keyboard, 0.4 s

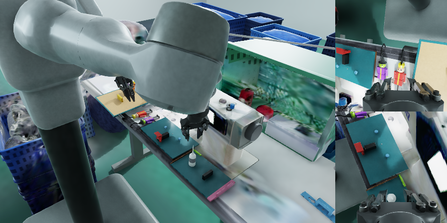R 89 587 672, 2 95 31, 97 -10 23, 37. L -165 618 975, 32 92 -22, -66 38 65, 35. Camera 711, 0 58 82, 100 0 0

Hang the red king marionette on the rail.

R> d3 f11 s14 k2 e7 j1 L> d9 f11 s8 i5 e3 j6
